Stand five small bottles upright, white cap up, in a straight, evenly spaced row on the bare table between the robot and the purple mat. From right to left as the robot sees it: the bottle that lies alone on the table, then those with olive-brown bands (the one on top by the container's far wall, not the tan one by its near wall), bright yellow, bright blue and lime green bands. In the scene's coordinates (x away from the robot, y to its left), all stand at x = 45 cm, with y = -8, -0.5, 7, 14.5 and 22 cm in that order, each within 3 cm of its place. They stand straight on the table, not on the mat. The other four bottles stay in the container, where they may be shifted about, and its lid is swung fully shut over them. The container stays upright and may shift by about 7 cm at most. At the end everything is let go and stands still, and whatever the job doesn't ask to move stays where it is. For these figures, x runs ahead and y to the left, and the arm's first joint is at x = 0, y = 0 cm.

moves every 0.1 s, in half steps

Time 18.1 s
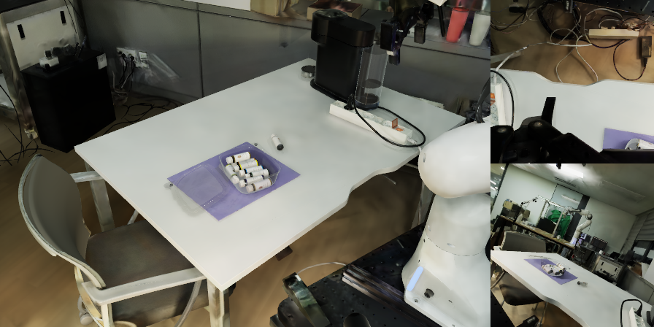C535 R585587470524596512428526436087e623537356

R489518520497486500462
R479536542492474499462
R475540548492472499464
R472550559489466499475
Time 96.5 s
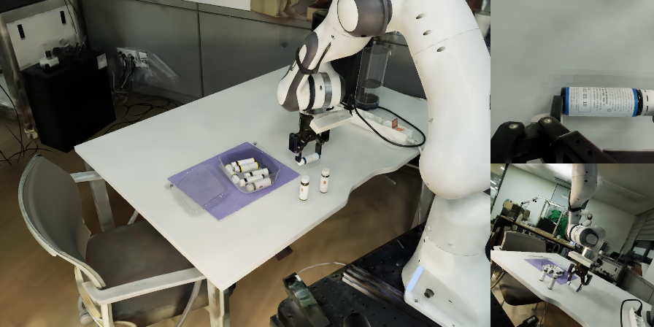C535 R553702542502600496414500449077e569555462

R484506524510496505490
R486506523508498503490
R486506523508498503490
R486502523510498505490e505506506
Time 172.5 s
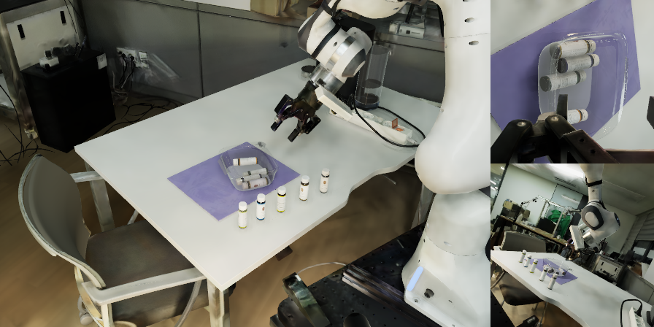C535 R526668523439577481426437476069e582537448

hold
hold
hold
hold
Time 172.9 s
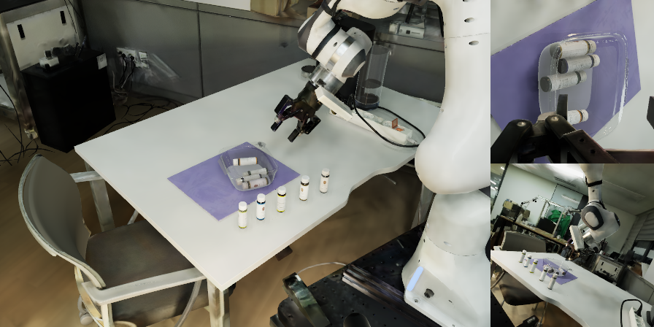C535 R527668523440577481426437477069e582537448

done
